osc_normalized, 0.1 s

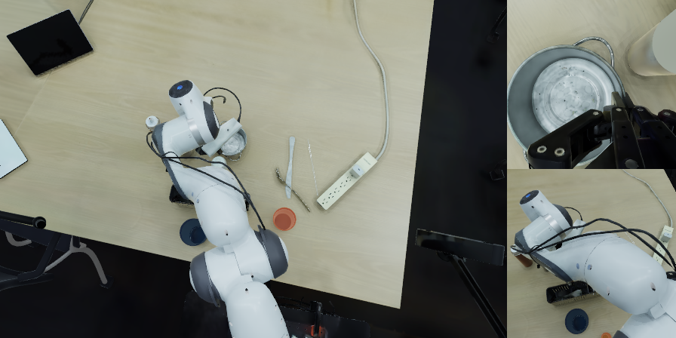R 653 303 60, -16 -25 -95, -81 58 -2, 5. Camera 286 120 1284, 25 4 -97, 16 -99 0

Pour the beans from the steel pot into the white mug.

[0.002, 0.000, -0.002, -0.004, 0.000, 0.000, 1.00]
